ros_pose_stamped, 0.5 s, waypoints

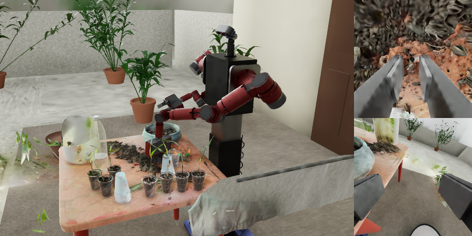R 294 -437 136, 93 0 -36, 11 -95 29, 78. L 489 98 14, 4 -10 -99, -93 -38 0, 21. Camera 945 1678 879, -32 -88 -34, -94 34 0
right_pose: {position: {x: 0.2936, y: -0.4369, z: 0.1365}, orientation: {x: 0.813, y: 0.130, z: 0.560, w: 0.090}}
right_gripper: {position: 0.0778}
left_pose: {position: {x: 0.4885, y: 0.0977, z: 0.0145}, orientation: {x: 0.829, y: -0.557, z: 0.045, w: 0.032}}
left_gripper: {position: 0.0206}

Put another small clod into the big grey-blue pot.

right_gripper: {position: 0.0777}
left_pose: {position: {x: 0.4892, y: 0.0975, z: 0.0127}, orientation: {x: 0.829, y: -0.557, z: 0.045, w: 0.032}}
left_gripper: {position: 0.0182}
